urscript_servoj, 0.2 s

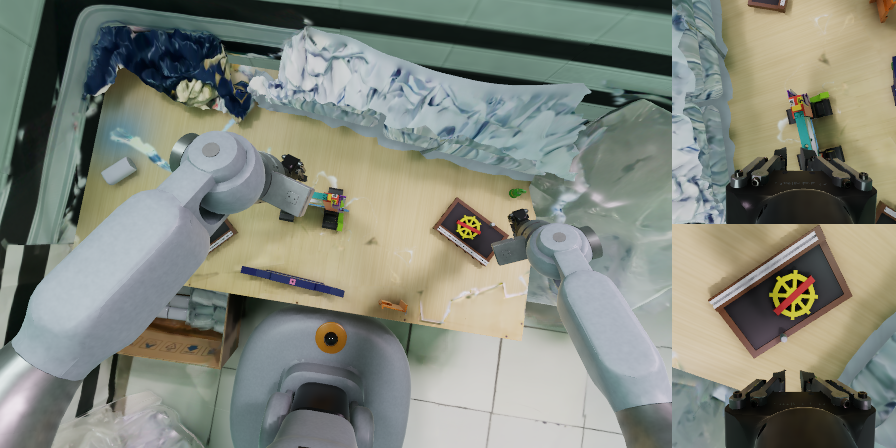R joints -126 -52 54 78 17 2 -41, 602 -413 109, 27 -18 -95, 86 49 15, 17. L joints 109 72 -62 -77 -64 5 59, 585 108 299, 16 -19 -97, -94 28 -21, 17. Camera 473 15 987, 6 2 -100, 15 -99 -1
servoj([-2.1984, -0.9025, 0.9342, 1.3669, 0.2975, 0.0279, -0.7218]) # right
rq_move(212) # right
servoj([1.8987, 1.2588, -1.0862, -1.3478, -1.1230, 0.0947, 1.0223]) # left
rq_move(212) # left

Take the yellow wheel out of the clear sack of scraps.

servoj([-2.3136, -0.9524, 1.0333, 1.2936, 0.4288, 0.0779, -0.8227]) # right
rq_move(213) # right
rq_move(213) # left
